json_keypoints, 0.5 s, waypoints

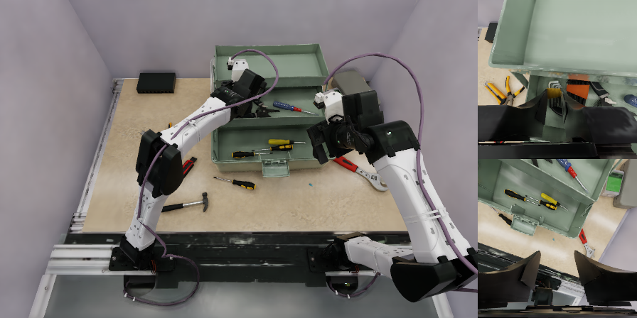R 267 -239 246, 57 18 -81, 42 -90 10, 72. L 495 36 166, 79 20 -57, 18 -98 -10, 30. Camera -109 12 864, 48 0 -88, 0 -100 0
{"right": {"points": [198.9, -260.1, 342.9, 247.4, -197.5, 241.7, 286.4, -280.6, 251.0]}, "left": {"points": [399.6, 11.8, 234.6, 499.2, 11.9, 163.2, 490.3, 60.7, 168.3]}}

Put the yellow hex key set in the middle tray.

{"right": {"points": [206.8, -255.8, 344.4, 264.0, -203.2, 247.2, 288.5, -264.5, 250.9]}, "left": {"points": [399.4, 12.2, 233.6, 500.2, 4.9, 161.5, 489.3, 66.9, 167.8]}}
